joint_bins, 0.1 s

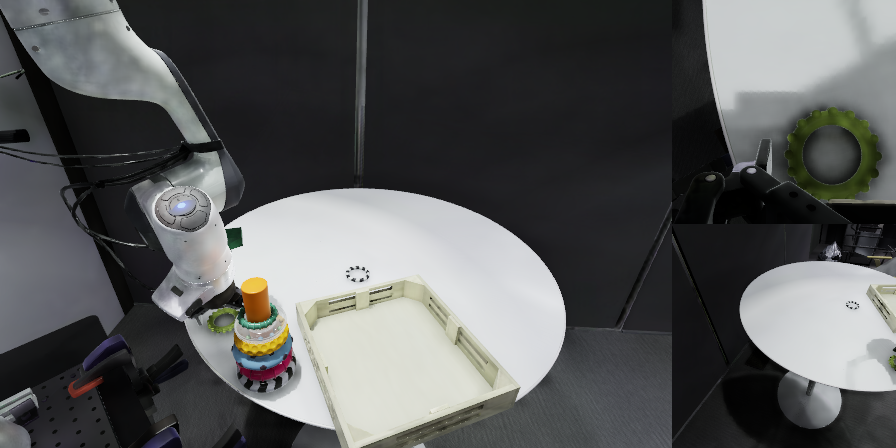R joints 16 21 -5 -149 102 160 33, 387 64 11, 19 32 -93, 86 -51 0, 88. Camera 185 -484 536, 60 63 -49, 72 -69 0

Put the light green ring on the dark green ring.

128 128 128 128 128 128 128 254
